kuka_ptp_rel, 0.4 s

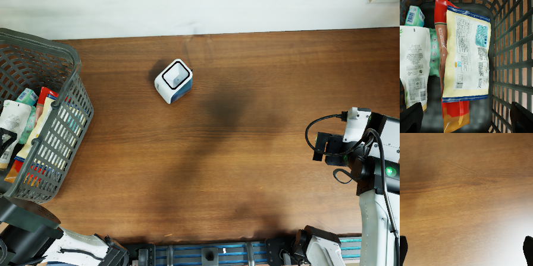R joints -20 56 54 -54 -3 -9, 245 -325 214, 54 -13 -83, -17 -99 4, 97. L joints 51 102 109 -86 28 65, 284 483 275, 47 -16 -87, -28 -96 2, 74. Camera 15 30 919, 36 -2 -93, -5 -100 0

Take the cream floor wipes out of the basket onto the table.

L: PTP_REL {A1 -2.80, A2 12.32, A3 7.44, A4 -3.21, A5 -1.44, A6 -0.12}
L: GRIP(74.7)
